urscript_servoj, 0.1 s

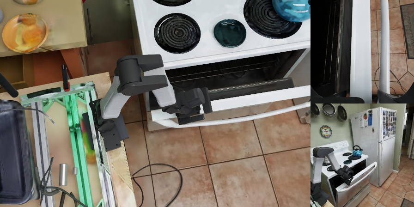R joints -8 112 34 18 -8 6, 314 -14 -95, 51 7 -86, -15 -97 -17, 67. Camera 53 -413 1173, 12 34 -93, 95 -32 0
servoj([-0.1323, 1.9538, 0.6002, 0.3095, -0.1346, 0.0983])
rq_move(25)

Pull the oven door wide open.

servoj([-0.1262, 1.9722, 0.5861, 0.3073, -0.1359, 0.1059])
rq_move(22)
